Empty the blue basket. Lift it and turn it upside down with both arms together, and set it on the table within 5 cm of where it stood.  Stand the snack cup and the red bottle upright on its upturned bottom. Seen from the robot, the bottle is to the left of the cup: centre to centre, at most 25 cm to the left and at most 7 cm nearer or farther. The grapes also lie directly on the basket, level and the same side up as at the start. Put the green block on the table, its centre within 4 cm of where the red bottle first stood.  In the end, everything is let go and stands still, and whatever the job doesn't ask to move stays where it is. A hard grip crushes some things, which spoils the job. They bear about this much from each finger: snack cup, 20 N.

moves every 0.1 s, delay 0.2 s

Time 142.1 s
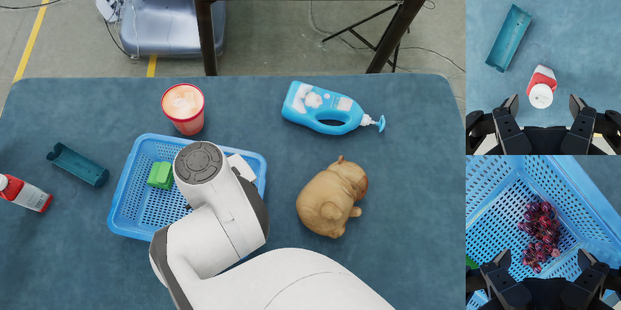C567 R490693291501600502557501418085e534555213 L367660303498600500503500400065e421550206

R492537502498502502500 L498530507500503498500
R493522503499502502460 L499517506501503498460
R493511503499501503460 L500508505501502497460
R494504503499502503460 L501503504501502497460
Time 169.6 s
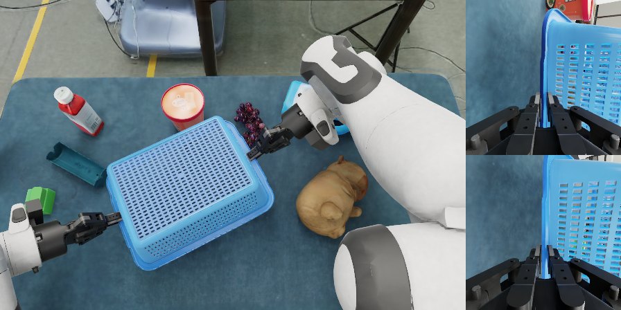C567 R510687325426555460451416476008e554584252 L433686286574552543546415526008e409552204

R498535508502496499492 L506535496498500503493
R498526507502497500492 L505527498498501502493
R498519507502498500492 L503521500
R498513507502498500492 L503515500
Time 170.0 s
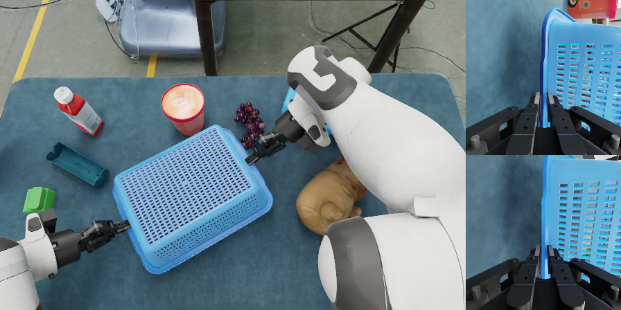C567 R510696326429557458450418473008e552589255 L434696284571556543547417529008e402555207

R497509507502498500492 L503510500499501502493
R497507506 L502508500498501503493
R497506505 L502506499498501503493
R497506504 L502506499498502503493
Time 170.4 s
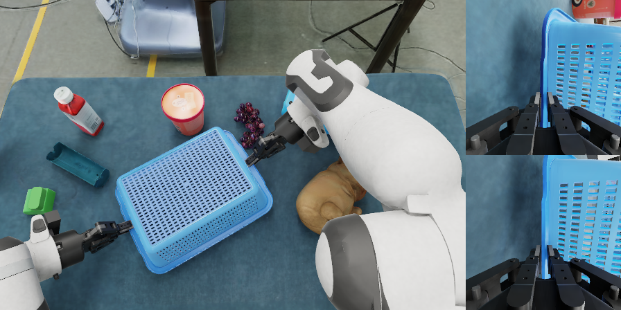C567 R510698326429557458450418473008e552591256 L434698284571555544547416529008e397558209

R497507504 L502506498498502503493
R498506504 L503505498498501502493
R498505503 L503504498
R499503502 L503502499
